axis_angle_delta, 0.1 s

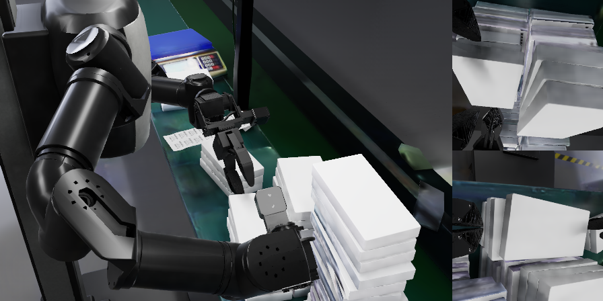R 260 -394 143, 15 59 -79, 99 -8 13, 0. L 283 -176 165, 10 -84 -54, 2 -54 84, 90. Camera -41 -1039 926, 25 79 -57, 95 -30 0

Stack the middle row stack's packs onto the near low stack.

right position: -0.3 -0.3 0.7; rotation: -0.12 0.55 -0.82 0.9
left position: 0.3 0.7 0.7; rotation: 0.59 -0.19 0.79 0.9; gripper: 8.9
